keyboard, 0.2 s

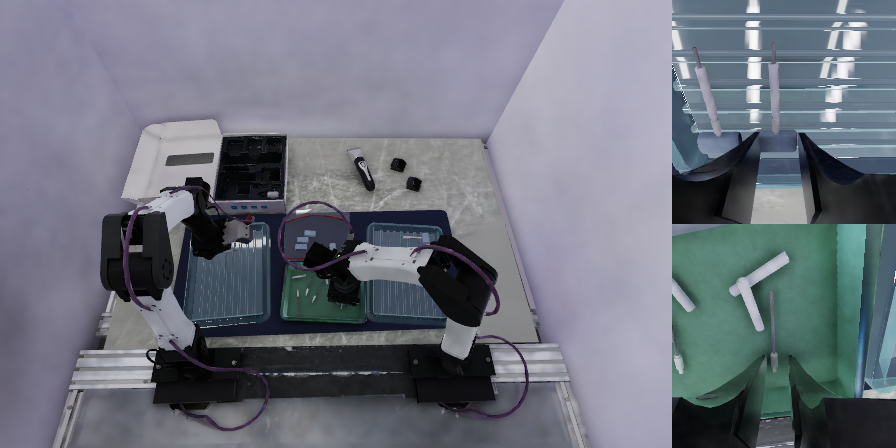R 43 944 333, 7 98 20, 98 -2 -22, 19. L -324 940 476, 20 98 1, 10 -1 -99, 31. Camera 965, 2 86 52, 100 -3 0

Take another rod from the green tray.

R> x19 L> a1 f1 z15
